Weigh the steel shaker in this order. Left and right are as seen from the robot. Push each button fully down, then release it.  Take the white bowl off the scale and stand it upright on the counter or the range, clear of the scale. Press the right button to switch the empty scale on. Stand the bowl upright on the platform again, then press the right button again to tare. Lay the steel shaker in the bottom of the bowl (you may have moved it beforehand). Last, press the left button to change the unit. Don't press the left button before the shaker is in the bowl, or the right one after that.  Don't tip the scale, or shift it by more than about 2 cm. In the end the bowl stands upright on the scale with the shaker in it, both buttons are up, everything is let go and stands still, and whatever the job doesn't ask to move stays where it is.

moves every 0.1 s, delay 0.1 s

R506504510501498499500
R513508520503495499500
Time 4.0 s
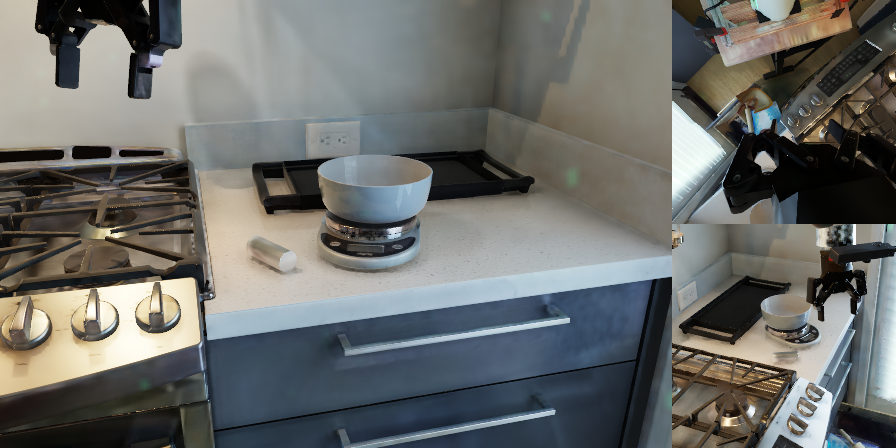C522 R446526386487598483411497546089e412422293

R525515540505490498491
R535521556507487497491
R544526569507484496486
R549529576507483496493
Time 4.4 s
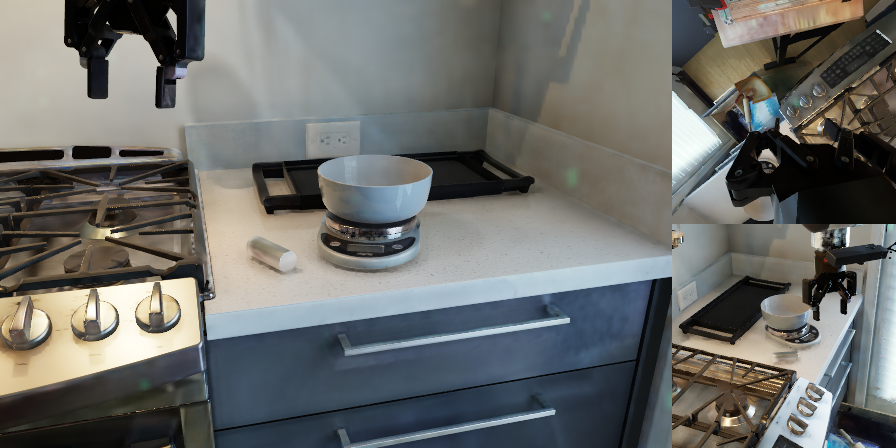C522 R453530398491599489407496536078e415424302

R552531579507482495487
R553531581508482495493
R553530581508481495488
R552530581508481495494
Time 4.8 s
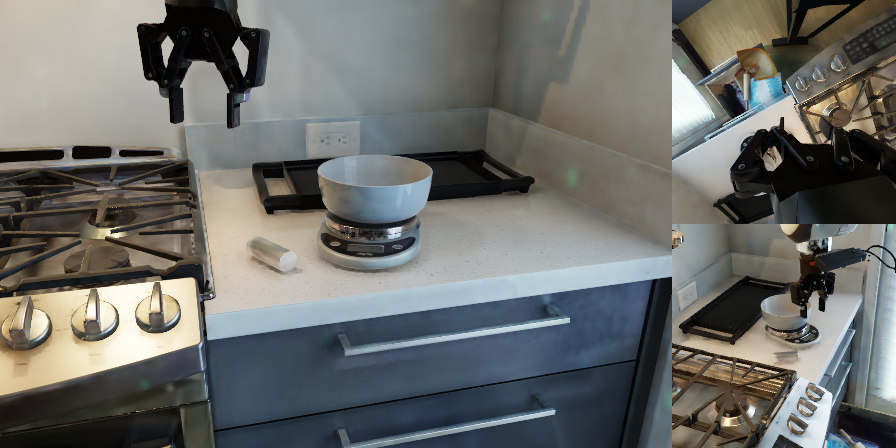C522 R466539420497600497402498519065e421429320

R552529582509481496486
R551529583509482496492
R551529584510482497486
R550530585510482497493
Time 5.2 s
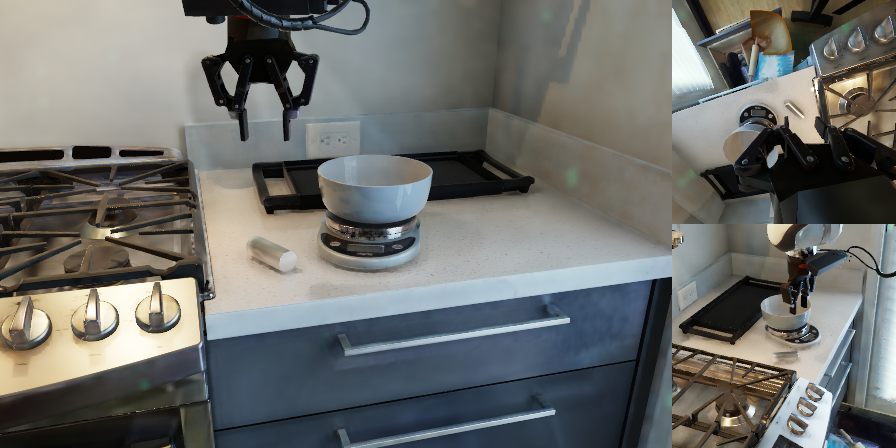C522 R480548442503600505400503500050e428440337

R547529582510483497489
R545528579510483498494
R536522566508487498494
R529516554507490499500
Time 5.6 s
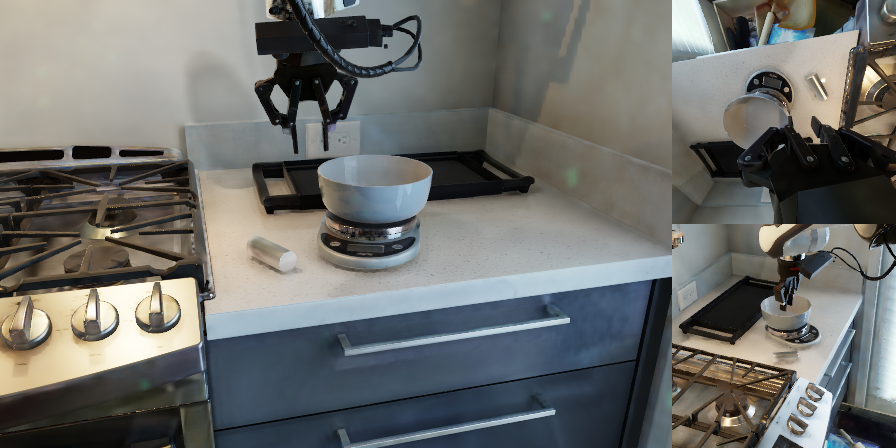C522 R492556462505599514401507485038e435453350

R518509537505493500500
R510503524504496501500
R504499514502497502500
R502497508502498502500
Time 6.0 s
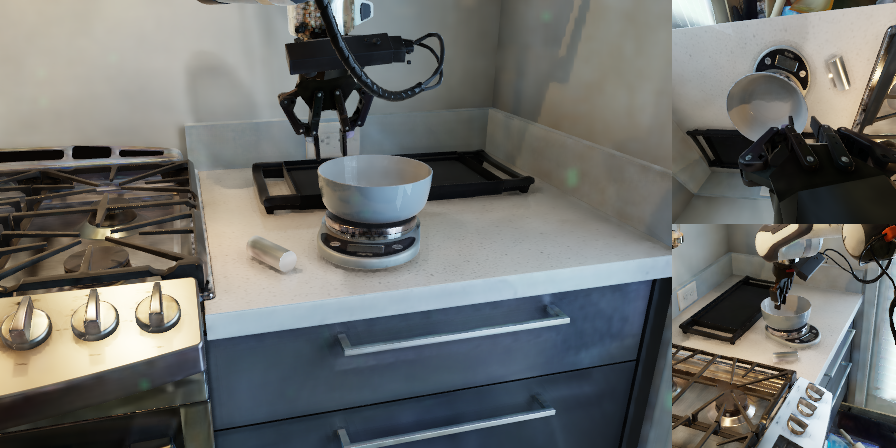C522 R496559469506598517402509480036e439462355

R500497505
R499498503
R500499502
hold
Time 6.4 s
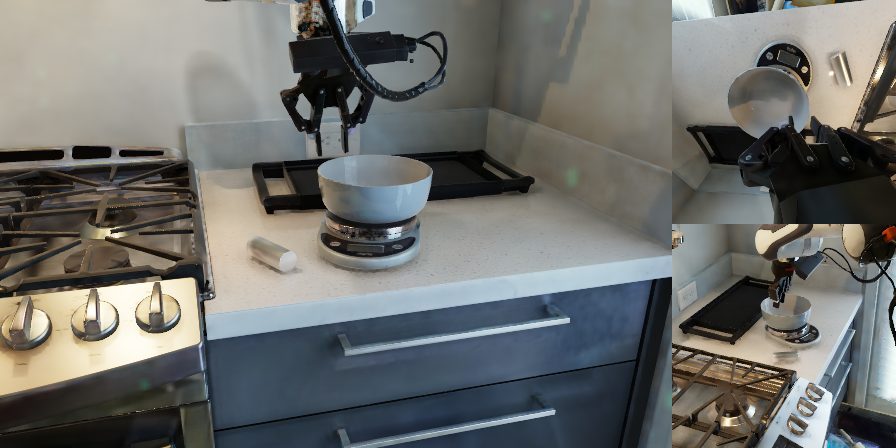C522 R496558471504598519402508479036e440463355

hold
hold
hold
hold
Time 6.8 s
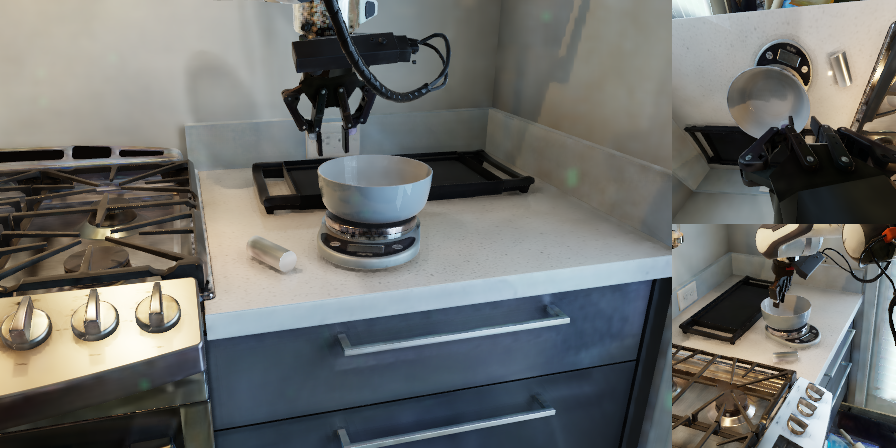C522 R497558471504598519403507479036e440464355

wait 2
R493509501
R486519502
R486533502
R489543502
R494540502
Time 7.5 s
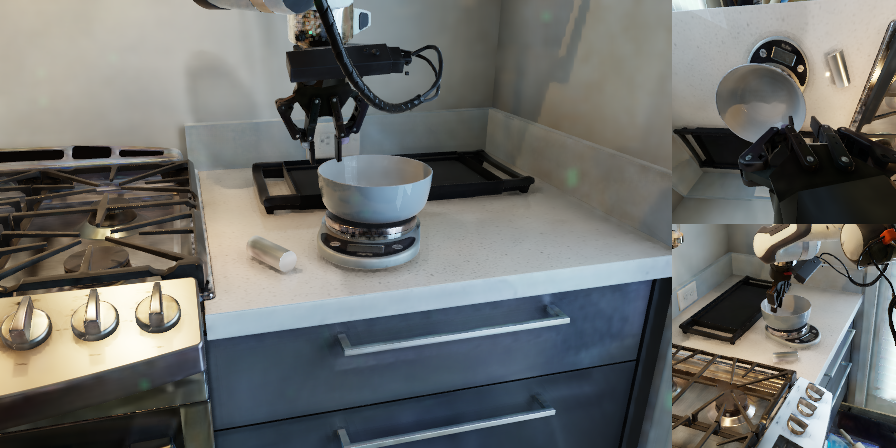C522 R493565471502599517403506477036e440466357

R498534501
R500520501502502498464
R501508501502502498464
R500500501502502498467
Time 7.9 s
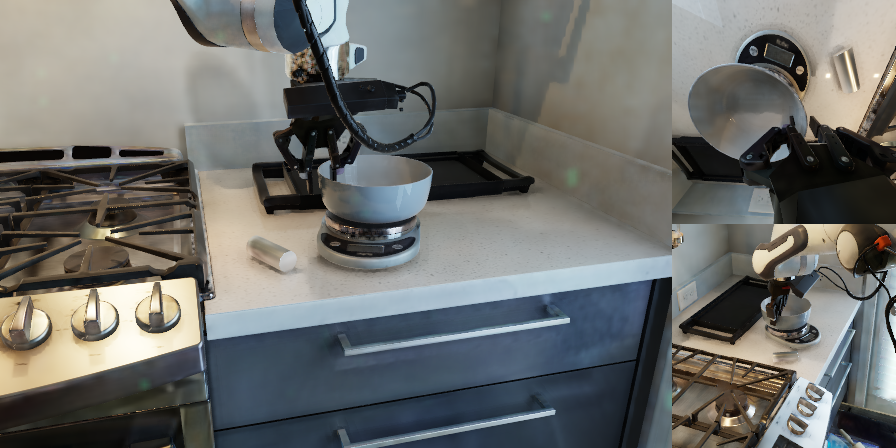C522 R492574471502599516403505477022e441470359

R500498502502502498478
R500498502502502498488
R500498501502502498495
R499500499501502499495
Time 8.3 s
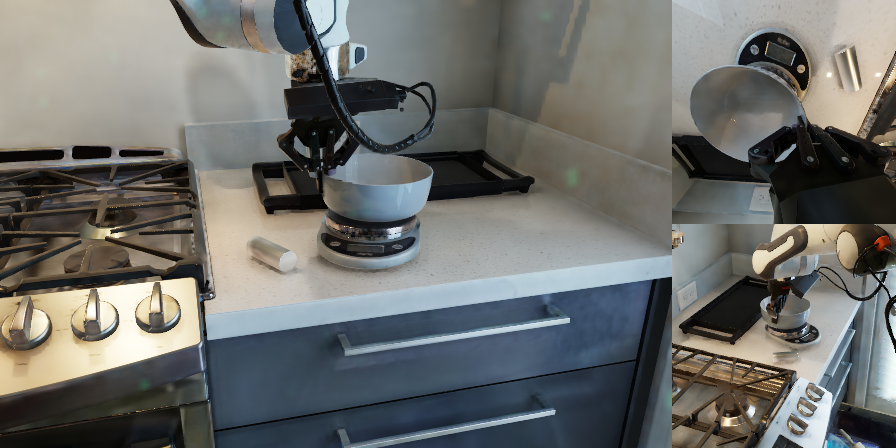C522 R493573472502598518403506478005e441470359

R499501498500501499495
R499501496
R499501496
R499500496
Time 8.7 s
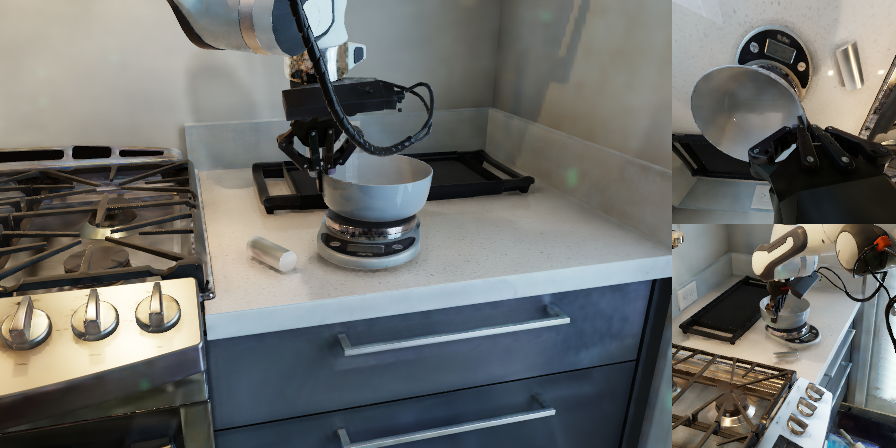C522 R493573473503598519403507479005e441470359

R499500496
R499489496
R500478497
R501471498
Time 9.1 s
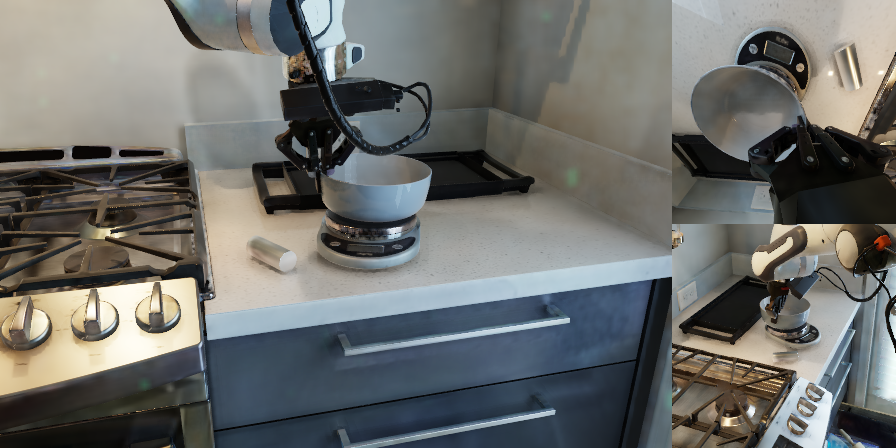C522 R492572472503598518402507479005e440468358

R501465498
R501472498
R501481497
R501489497
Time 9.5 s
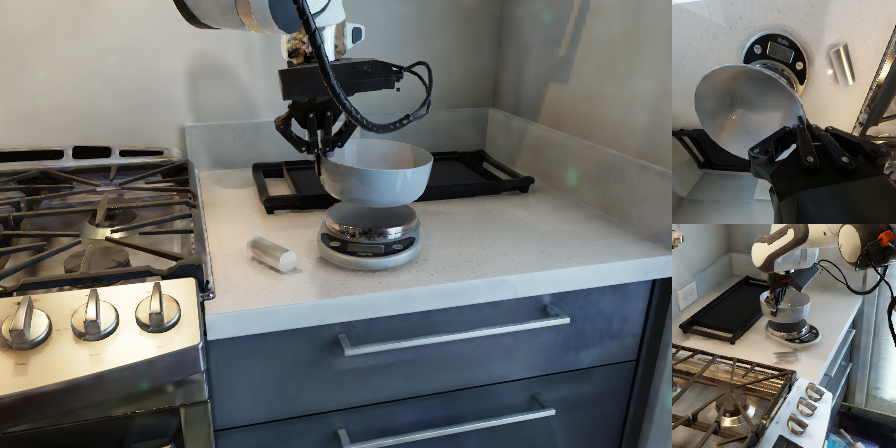C522 R492565472504598519402508480005e439466357

R501494497
R501495498
R501494499
R502493500
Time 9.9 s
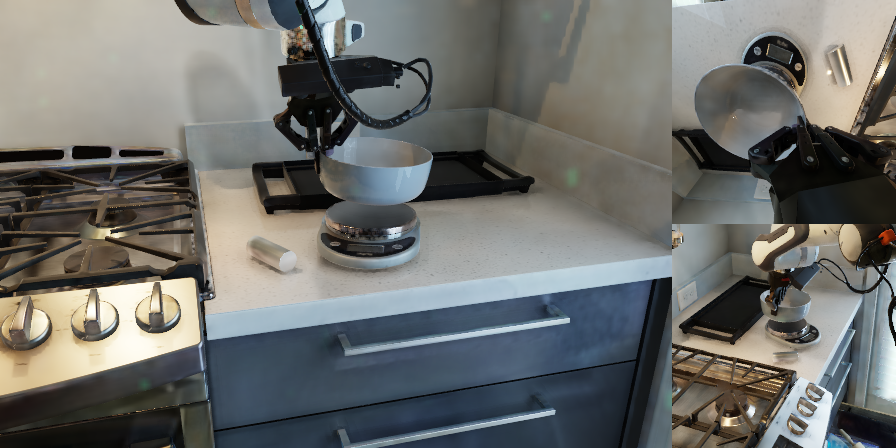C522 R492565471503598518402507480005e439465357

R502494501
R502496502
R502498502
R502500502
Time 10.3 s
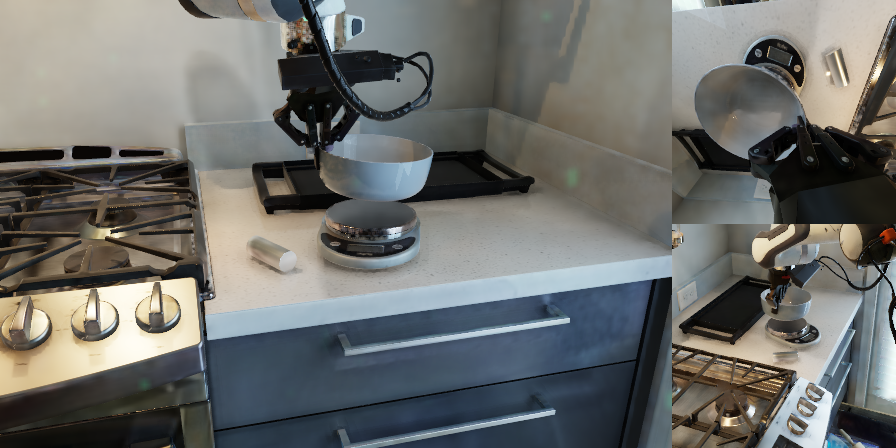C522 R492563471503598518402507479005e439464356

R502501502
R502502502
R501502502
R501502502
R501503502
R501503502
R501502502
R501502502
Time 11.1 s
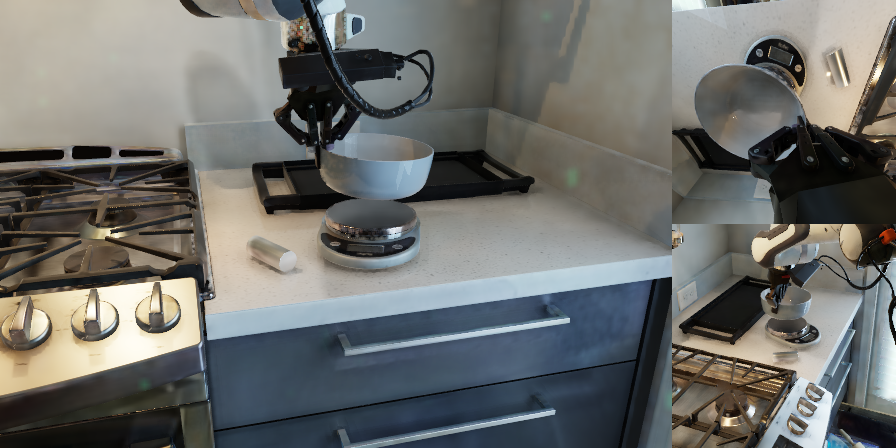C522 R492564471503598518403507479005e439465356

hold
hold
hold
hold
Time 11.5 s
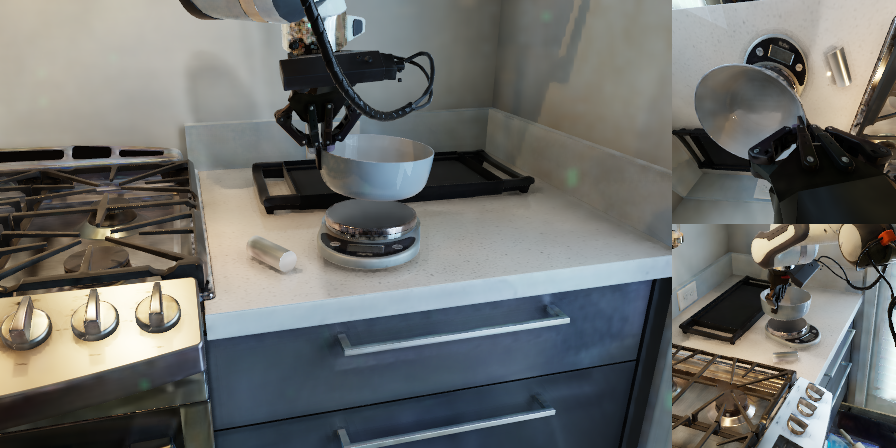C522 R492564472504598518403507479005e439465357

R488499496
R476499493
R452498487
R432496480
R416493473
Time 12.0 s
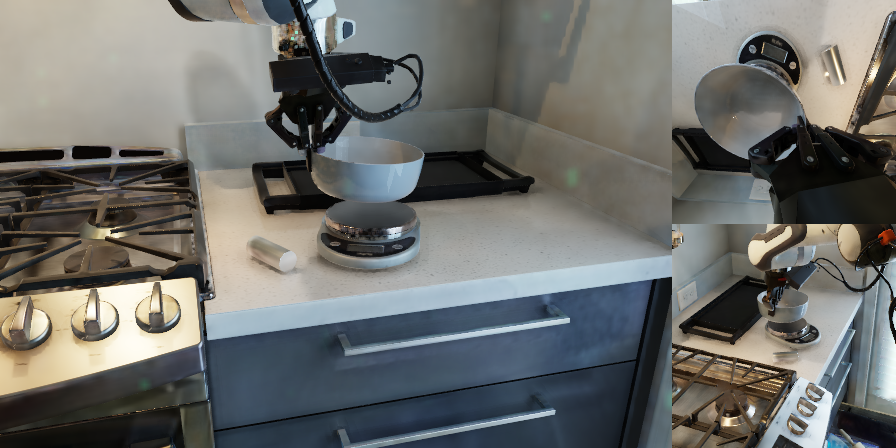C522 R484565472503599517403507478005e435462356

R408490467
R406489461
R407489458
R409489456
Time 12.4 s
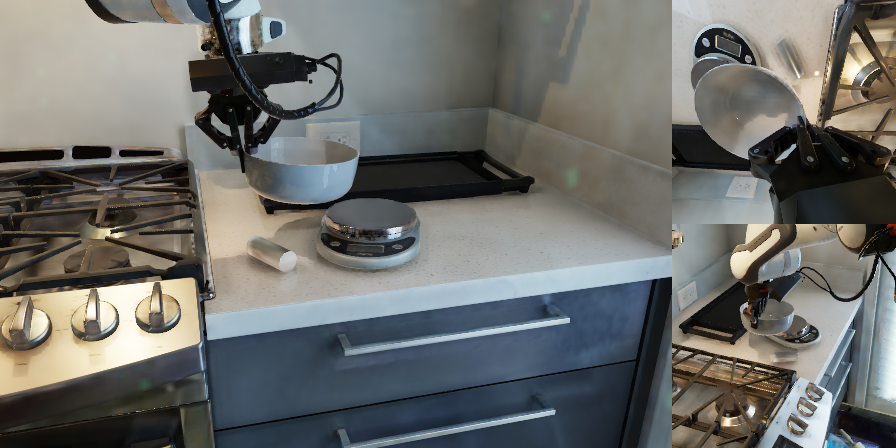C522 R457564468503599516403507478005e425452352

R411490456
R412491457
R413491459503501499495
R414491460503501500495
